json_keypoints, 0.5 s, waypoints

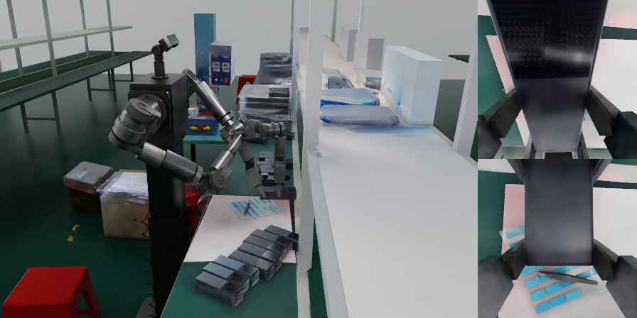R 443 38 81, 41 4 -91, 9 -100 0, 53. L 511 44 85, 0 1 -100, 8 -100 -1, 53. Camera 521 -1774 903, -10 93 -34, 99 11 0
{"right": {"points": [393.3, 33.2, 190.2, 439.8, 74.2, 81.2, 446.1, 1.3, 80.9]}, "left": {"points": [511.2, 43.0, 205.4, 513.6, 7.3, 85.1, 507.9, 80.3, 85.6]}}

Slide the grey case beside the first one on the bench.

{"right": {"points": [393.3, 33.2, 190.2, 439.1, 83.4, 81.2, 446.8, -7.9, 80.9]}, "left": {"points": [511.2, 43.1, 205.6, 513.1, 14.0, 85.4, 508.4, 73.6, 85.8]}}
